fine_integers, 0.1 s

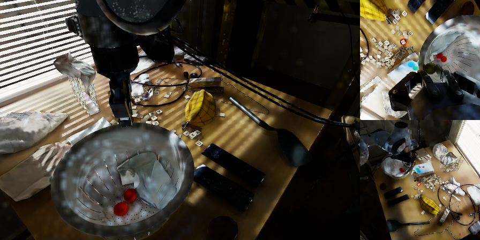R 688 121 203, -1 0 -100, -36 93 0, 33. Camera 477 476 529, 19 -74 -65, -97 -26 1
68754,12117,20313,5695,-30806,48,3338

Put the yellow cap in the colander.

67101,15465,19188,5374,-30864,-22,0
